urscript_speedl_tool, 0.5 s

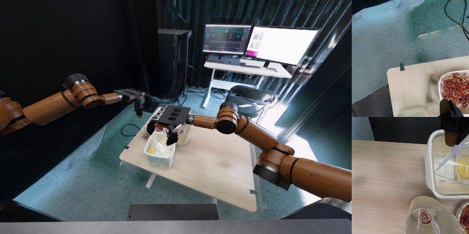R -56 488 400, -7 99 -16, 53 -10 -84, 82, tips -88 -61 158, -133 -158 147, -110 -179 144, -37 -90 43, -18 -109 35. L -236 511 648, 11 96 -26, -20 28 94, 151, tips -93 47 167, -182 207 116, -158 230 113, -37 90 42, -18 109 36. Base. Camera 697, 1 65 76, 100 -2 0

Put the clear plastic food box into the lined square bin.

speedl(in_tool([0.015, -0.010, 0.099, 0.00, 0.00, 0.00]), a=5) # right
rq_move(119) # right
set_thumb([0.000, 0.000, 0.000]) # right
set_index([-0.002, -0.002, 0.000]) # right
set_middle([0.000, 0.000, 0.000]) # right
set_ring([0.000, 0.000, 0.000]) # right
set_little([0.000, 0.000, 0.000]) # right
speedl(in_tool([0.000, 0.000, 0.000, 0.00, 0.00, 0.00]), a=5) # left
rq_move(0) # left
set_thumb([0.000, 0.000, 0.000]) # left
set_index([0.000, 0.000, 0.000]) # left
set_middle([0.000, 0.000, 0.000]) # left
set_ring([0.000, 0.000, 0.000]) # left
set_little([0.000, 0.000, 0.000]) # left
set_base([0.000, 0.000, 0.000])
